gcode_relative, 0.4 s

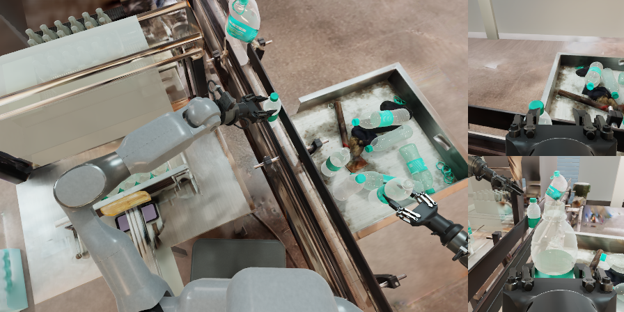R 350 -460 361, 74 54 -40, 59 -81 1, 60. L 638 -86 383, 47 -74 -48, -84 -54 1, 55. Camera 116 27 1228, 37 1 -93, 2 -100 0

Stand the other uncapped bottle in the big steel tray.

T1 G91 G1 X0.0 Y-2.9 Z-88.0 A-0.2 B-0.1 C-0.3 S18.6
T2 G91 G1 X31.5 Y3.0 Z-13.2 A0.1 B-0.1 C2.8 S56.4
